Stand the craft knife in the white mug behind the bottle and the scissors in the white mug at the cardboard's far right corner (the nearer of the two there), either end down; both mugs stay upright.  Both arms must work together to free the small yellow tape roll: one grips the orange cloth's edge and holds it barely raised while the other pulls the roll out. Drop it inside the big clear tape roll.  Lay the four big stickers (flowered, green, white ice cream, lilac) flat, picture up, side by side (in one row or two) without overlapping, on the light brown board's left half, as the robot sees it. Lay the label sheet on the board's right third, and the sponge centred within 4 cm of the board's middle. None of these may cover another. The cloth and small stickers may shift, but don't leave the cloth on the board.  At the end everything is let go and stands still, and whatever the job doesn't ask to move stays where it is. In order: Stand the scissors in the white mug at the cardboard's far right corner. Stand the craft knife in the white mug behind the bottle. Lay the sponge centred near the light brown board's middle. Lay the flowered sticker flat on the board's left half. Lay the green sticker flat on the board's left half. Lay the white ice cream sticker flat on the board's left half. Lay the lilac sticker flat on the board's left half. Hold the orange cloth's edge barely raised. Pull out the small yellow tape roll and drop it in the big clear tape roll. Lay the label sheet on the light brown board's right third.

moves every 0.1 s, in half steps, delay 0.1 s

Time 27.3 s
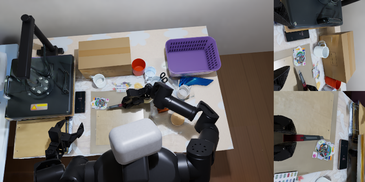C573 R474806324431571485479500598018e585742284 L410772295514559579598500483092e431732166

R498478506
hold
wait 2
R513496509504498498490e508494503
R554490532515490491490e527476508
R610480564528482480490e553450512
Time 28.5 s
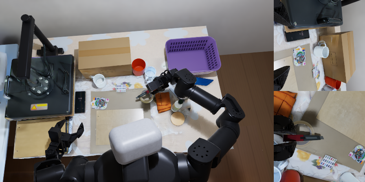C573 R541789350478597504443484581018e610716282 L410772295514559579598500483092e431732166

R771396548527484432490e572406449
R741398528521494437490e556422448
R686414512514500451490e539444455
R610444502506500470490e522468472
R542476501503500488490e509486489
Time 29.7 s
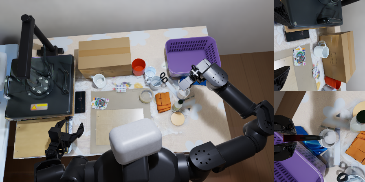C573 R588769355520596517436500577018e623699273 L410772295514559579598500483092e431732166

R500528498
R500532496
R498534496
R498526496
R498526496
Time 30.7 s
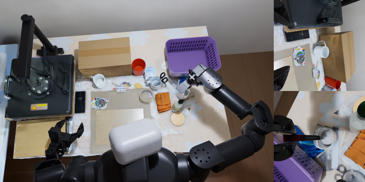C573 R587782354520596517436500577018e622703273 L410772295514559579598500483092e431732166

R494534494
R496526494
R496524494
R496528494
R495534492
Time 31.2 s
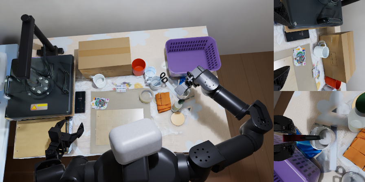C573 R586788353520596517436500577018e621705274 L410772295514559579598500483092e431732166

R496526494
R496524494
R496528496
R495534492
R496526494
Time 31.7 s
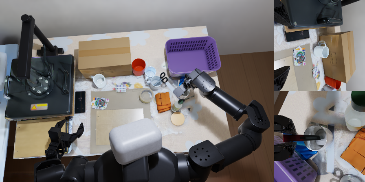C573 R585794352520596517436500577018e621706274 L410772295514559579598500483092e431732166

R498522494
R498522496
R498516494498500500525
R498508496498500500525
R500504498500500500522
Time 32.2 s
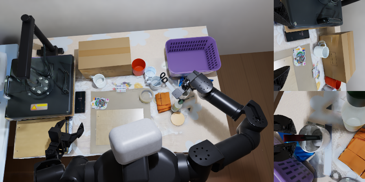C573 R585797352520596517436500577036e620708275 L410772295514559579598500483092e431732166

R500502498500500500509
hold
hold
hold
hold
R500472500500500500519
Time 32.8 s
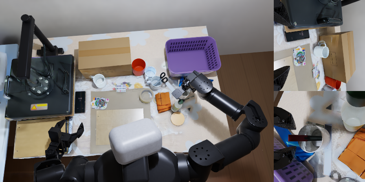C573 R585798352520596517436500576041e620707274 L410772295514559579598500483092e431732166

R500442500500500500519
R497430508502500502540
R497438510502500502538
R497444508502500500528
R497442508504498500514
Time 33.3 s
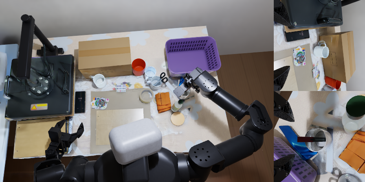C573 R585784351520597516436501577091e622704273 L410772295514559579598500483092e431732166

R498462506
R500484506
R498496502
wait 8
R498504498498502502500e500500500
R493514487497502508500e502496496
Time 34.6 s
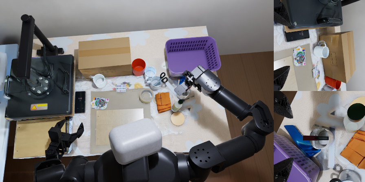C573 R585780351519597517436500576093e623702272 L410772295514559579598500483092e431732166

R486528473495506514500e509488487
R483542455492510521500e514482479
R478550442492514527500e516480469
R483556431490522529500e519478461
R482560420490528533500e519478455
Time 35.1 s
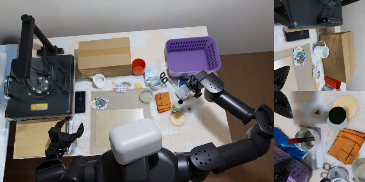C573 R578791339496599510448489585093e627698264 L410772295514559579598500483092e431732166

R484558415489536535500e520480447
R489556411489546535500e520484441
R490554413490552533500e517488439
R495556409488556531500e515492437
R495554409486558527500e511498437
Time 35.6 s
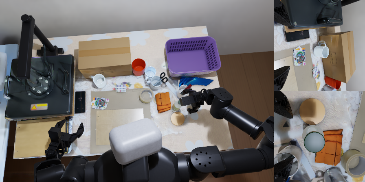C573 R574804319469594511495487599093e631695251 L410772295514559579598500483092e431732166

R497552412486558523500e509506436
R491542425489554519500e504512440
R491538431489548515500e502512448
R488530441489538511500e501510460
R492524449491528507500e498508470
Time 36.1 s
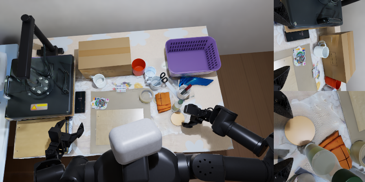C573 R573813303462591517536497593093e632696239 L410772295514559579598500483092e431732166

R494514469494516504500e499506482
R499508484496506502500e499504492
hold
hold
R502502496
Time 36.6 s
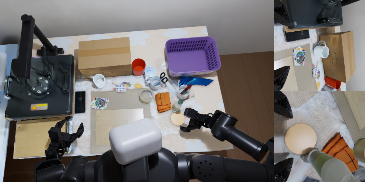C573 R572815299461590518542500591093e632697237 L410772295514559579598500483092e431732166

R502502496
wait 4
R500508500
R500514502
R500522504
R502528504
R502528502
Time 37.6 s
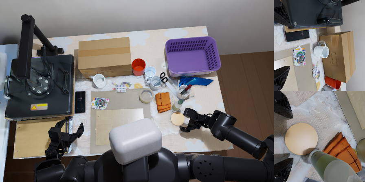C573 R572819300461590518542500591093e632697240 L410772295514559579598500483092e431732166

R498526502
R494528504
R496520500
R498514496
R496512500
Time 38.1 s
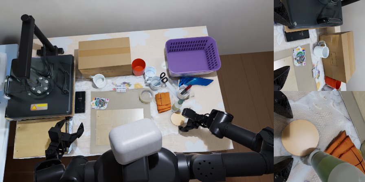C573 R571824301461590518542500591093e631697248 L410772295514559579598500483092e431732166

R496508500500500500478
R500504498500500498478
R500502496500500500481
R498500498500500500491
R500502498500500500494
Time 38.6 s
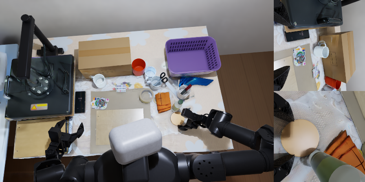C573 R571825301462591518542500591077e631697249 L410772295514559579598500483092e431732166

R500502498500500500494
R500500498498500500494
R500490498498500500504
R500480502
R488476501
R478478500
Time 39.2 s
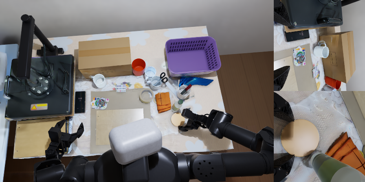C573 R570822299462591517542501591077e631697247 L410772295514559579598500483092e431732166

R472480496
R474480496
R476482498
R476482498
R474480496
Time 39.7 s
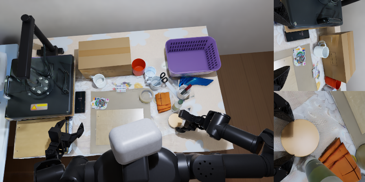C573 R564819296462591517542501591077e631697245 L410772295514559579598500483092e431732166

R472480494
R474480496
R474480496
R478482498
R476484496
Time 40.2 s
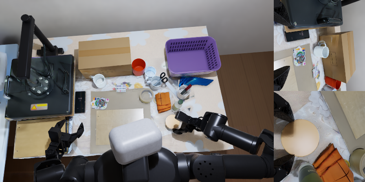C573 R559815294462591517542501591077e631697244 L410772295514559579598500483092e431732166

R476484496
R476482494
R478482496
R480484499
R482486499
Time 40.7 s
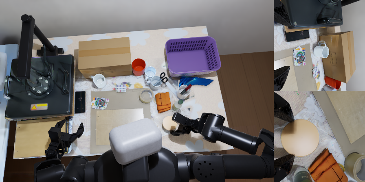C573 R554812291462591517542501591077e631697244 L410772295514559579598500483092e431732166

R484488499
R486490501
R488490503
R488490501
R488490501
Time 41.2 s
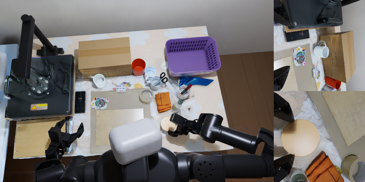C573 R552810290462591517542501591076e631697245 L410772295514559579598500483092e431732166

R488490501
R490490503
R490490503
R490492503
R490492501
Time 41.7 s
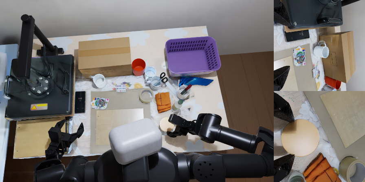C573 R549809289462591517542501591076e631697246 L410772295514559579598500483092e431732166

R492492501
R492492501
R490492501
R490492501
R490492501
